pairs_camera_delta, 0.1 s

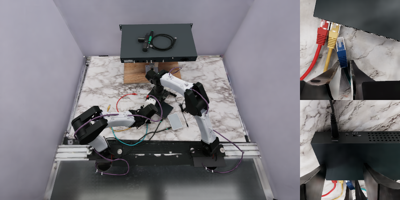R 38 11 1019, 2 46 89, 81 51 -28, 59. L -17 110 987, 24 -15 96, 94 30 -18, 15. Camera 933, 0 -49 -87

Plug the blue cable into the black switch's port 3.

R: position x=+11 y=+19 z=+20 rotation rx=-2.4 ry=+3.4 rz=-1.9 grip=+1 | L: position x=+1 y=-7 z=-3 rotation rx=-5.4 ry=-2.2 rz=-3.9 grip=-1
